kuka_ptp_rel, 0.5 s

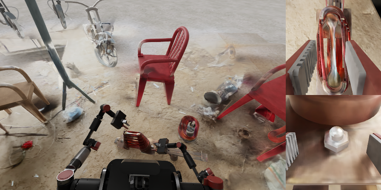R joints 126 -74 -127 -51 81 59 -78, 428 -117 136, 18 72 -67, 97 -25 -1, 61. L joints -142 -91 114 -63 -62 100 70, 504 141 395, -16 -65 -75, -97 25 -1, 25. Camera -93 -9 1487, 67 2 -74, 3 -100 1

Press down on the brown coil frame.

R: PTP_REL {A1 0.05, A2 -0.37, A3 -0.10, A4 1.36, A5 0.51, A6 -0.38, A7 -1.21}
R: GRIP(59.8)
L: GRIP(24.3)
